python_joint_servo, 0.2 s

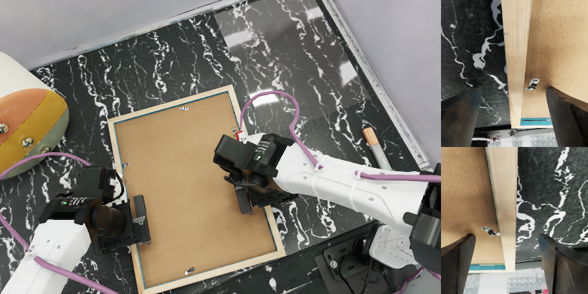R joints 41 99 64 -61 0 46, 182 -123 44, -6 -7 -100, -9 -99 7, 71. L joints -21 97 57 -52 5 -16, 213 196 22, -5 -7 -100, -9 -99 8, 72. Camera 142 2 757, 27 -10 -96, -35 -94 0
right.servo_j([0.708, 1.733, 1.120, -1.056, 0.001, 0.800])
right.gripper.move(0.071)
left.servo_j([-0.369, 1.698, 0.994, -0.900, 0.082, -0.271])
left.gripper.move(0.072)

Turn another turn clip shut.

right.servo_j([0.707, 1.731, 1.113, -1.049, 0.004, 0.799])
right.gripper.move(0.072)
left.servo_j([-0.369, 1.693, 0.979, -0.892, 0.087, -0.271])
left.gripper.move(0.073)
